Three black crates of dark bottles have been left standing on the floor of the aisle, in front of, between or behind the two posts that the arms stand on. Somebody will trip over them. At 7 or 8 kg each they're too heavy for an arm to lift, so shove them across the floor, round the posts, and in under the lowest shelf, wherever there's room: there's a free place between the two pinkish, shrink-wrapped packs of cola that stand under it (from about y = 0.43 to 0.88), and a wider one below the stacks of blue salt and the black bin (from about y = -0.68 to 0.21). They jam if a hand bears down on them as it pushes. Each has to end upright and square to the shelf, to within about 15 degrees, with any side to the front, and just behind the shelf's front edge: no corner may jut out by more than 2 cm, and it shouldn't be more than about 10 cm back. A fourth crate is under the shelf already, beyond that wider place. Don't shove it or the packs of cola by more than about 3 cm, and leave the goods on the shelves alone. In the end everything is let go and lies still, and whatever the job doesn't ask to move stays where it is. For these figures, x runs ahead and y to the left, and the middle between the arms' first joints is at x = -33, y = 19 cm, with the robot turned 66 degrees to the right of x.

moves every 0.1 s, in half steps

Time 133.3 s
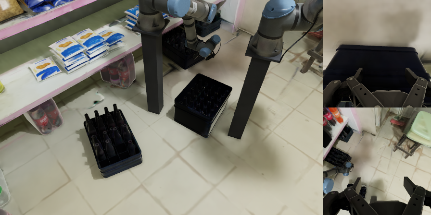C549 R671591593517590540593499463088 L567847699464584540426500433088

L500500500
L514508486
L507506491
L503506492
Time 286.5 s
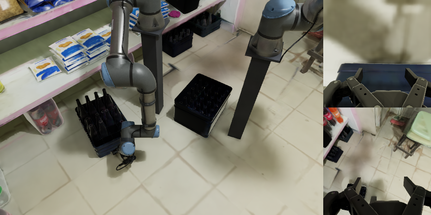C549 R671591593517590540593499463088 L422863477469580551415500448088

L493500519
L493498519
L490498523
L489498529
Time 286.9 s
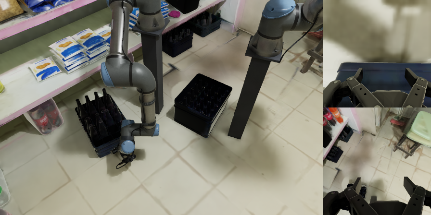C549 R671591593517590540593499463088 L422863478469581550415500448088

L500500500500500500500
L500500500
L509504481
L502498484
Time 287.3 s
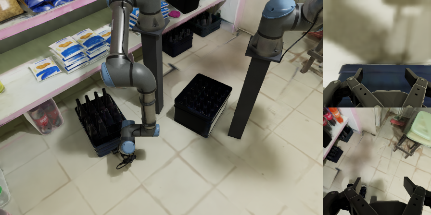C549 R671591593517590540593499463088 L423863477469581550415500448088

L502500490
L491500495
L482498485504500501500
L481498495
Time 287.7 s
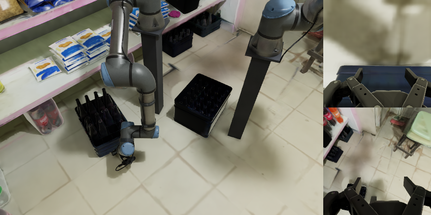C549 R671591593517590540593499463088 L421863475469581550415500448088

L487498508
L493500521
L493498517
L494498515
